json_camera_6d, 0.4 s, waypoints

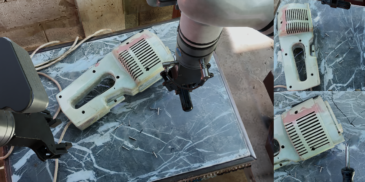R 87 -7 719, 1 37 93, 98 -18 7, 19. L -131 73 645, 37 17 91, 45 82 -34, 41. Camera 790, 0 -38 -93
{"right": {"position": [0.087, -0.007, 0.719], "rotation": [-0.189, -0.911, 0.367, 0.982, -0.178, 0.065], "gripper": 0.019}, "left": {"position": [-0.131, 0.073, 0.645], "rotation": [0.813, -0.538, -0.223, 0.453, 0.825, -0.339], "gripper": 0.041}}

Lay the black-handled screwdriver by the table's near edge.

{"right": {"position": [0.034, 0.051, 0.696], "rotation": [0.237, -0.901, 0.363, 0.972, 0.217, -0.094], "gripper": 0.007}, "left": {"position": [-0.131, 0.073, 0.645], "rotation": [0.813, -0.538, -0.222, 0.453, 0.824, -0.340], "gripper": 0.040}}
